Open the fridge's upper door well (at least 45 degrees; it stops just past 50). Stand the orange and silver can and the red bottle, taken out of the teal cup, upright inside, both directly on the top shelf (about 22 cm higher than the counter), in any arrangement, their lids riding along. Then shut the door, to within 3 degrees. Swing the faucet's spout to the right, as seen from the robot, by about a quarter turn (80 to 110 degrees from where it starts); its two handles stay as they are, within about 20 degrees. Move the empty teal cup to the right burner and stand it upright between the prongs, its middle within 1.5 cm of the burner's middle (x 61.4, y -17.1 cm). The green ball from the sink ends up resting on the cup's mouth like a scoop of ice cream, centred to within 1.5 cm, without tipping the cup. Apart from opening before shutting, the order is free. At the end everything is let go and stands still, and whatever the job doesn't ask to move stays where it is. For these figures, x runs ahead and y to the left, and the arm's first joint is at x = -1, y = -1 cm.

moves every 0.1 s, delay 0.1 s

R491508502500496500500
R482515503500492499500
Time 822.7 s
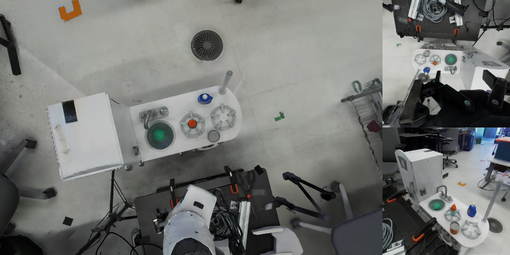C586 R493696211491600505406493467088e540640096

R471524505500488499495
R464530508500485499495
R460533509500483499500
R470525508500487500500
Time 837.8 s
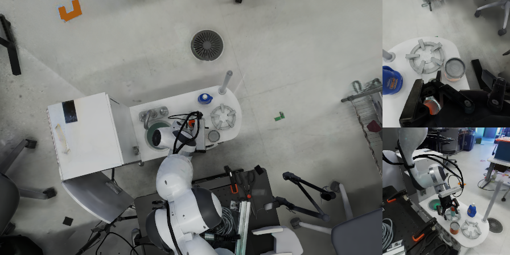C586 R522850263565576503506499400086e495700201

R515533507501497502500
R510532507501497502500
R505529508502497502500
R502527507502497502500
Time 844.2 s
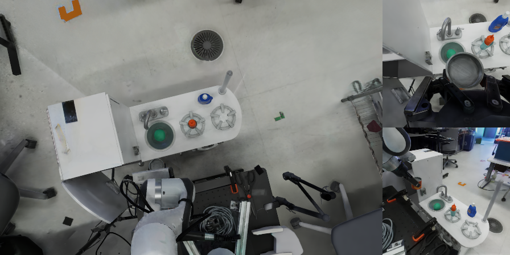C586 R461807229489584553598501518063e493652167

R462489489509482504490
R458490488509481504490
R455492488509480505490
R456494489509481505490
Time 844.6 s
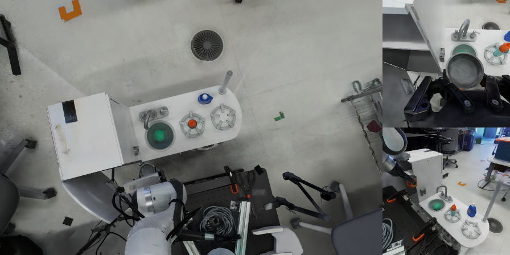C586 R450807225478581554594502535063e492652166

R452496490508482505490
R449497492508482505490e500506509
R445497494508481505490e499508512
R442496499509482505490
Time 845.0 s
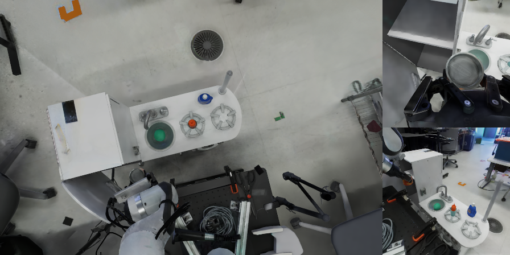C586 R439809219467578553586502551063e489654166

R442496505509483504490
R440496508509483504490
R449495508508486503490e499513517
R450494513507489503490e501514520
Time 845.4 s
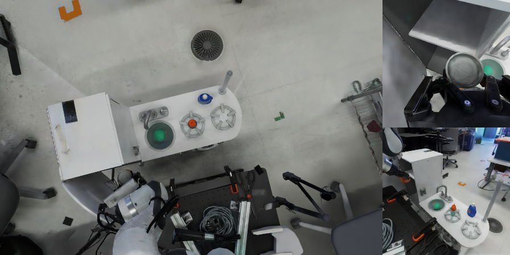C586 R425810218458575551578502562063e487658169

R453493518506491503490
R456492522506493504490
R459492521506494504490
R464492515505494503490
